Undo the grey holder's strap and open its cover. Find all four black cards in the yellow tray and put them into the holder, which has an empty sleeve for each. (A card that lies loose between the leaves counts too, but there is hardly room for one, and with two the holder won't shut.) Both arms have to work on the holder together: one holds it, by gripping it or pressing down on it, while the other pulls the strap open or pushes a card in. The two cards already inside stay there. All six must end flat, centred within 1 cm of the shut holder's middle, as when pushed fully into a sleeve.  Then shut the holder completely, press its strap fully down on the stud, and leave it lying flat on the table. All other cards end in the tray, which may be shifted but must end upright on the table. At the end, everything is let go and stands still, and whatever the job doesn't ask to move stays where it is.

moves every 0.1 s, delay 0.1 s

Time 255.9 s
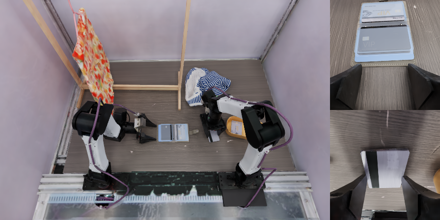C560 R554738356502600499598499519053 L483735357599517502501503400071

L499503500
L499503500
L499503500
L499503500
L499503500
L499503500
L499503500
L499503500
L499503500
L499503500
L499503500
L499503500
R500492501 L499503500
R500483501 L499503500
R502470501 L499503500
R504457502 L499503500
R511448504501501500490 L499503500
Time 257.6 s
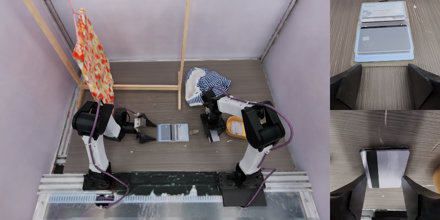C560 R554737356502600498598498518053 L483735357599517502501503400071

R519446504 L499503500
R532456500500503500490 L499503500
R542466495498504499490 L499503500
R534475495 L499503500
